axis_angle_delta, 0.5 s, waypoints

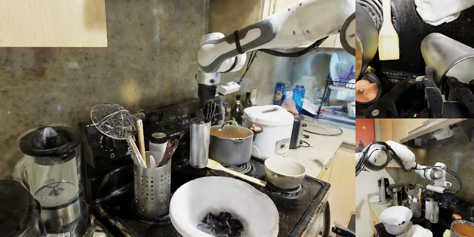R 704 -61 243, -1 -1 -100, -13 99 -1, 6. Camera 196 681 558, 63 -71 -31, -74 -67 3

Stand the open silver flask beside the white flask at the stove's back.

position: 5.1 2.5 -5.1; rotation: 0.91 0.11 -0.40 1.4; gripper: 0.0
